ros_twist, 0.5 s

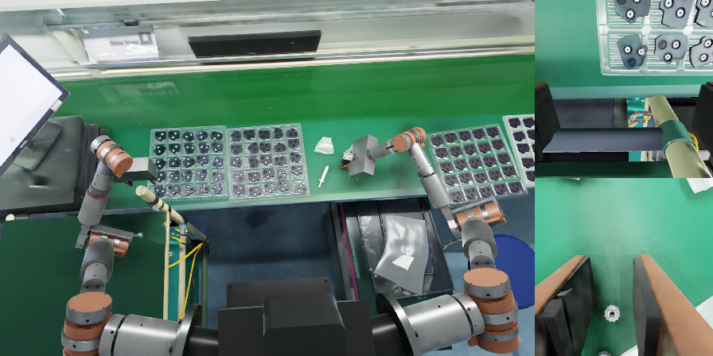R 533 -278 15, 12 43 -90, 96 -26 1, 19. L 462 450 155, 0 -2 -100, 0 -100 2, 72. Camera 54 42 1263, 33 -1 -94, -6 -100 -1

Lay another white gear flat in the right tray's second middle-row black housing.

right_twist: {linear: {x: -0.001, y: -0.001, z: 0.000}, angular: {x: -0.01, y: 0.00, z: 0.00}}
right_gripper: {position: 0.003}
left_twist: {linear: {x: 0.000, y: 0.000, z: 0.000}, angular: {x: 0.00, y: 0.00, z: 0.00}}
left_gripper: {position: 0.072}
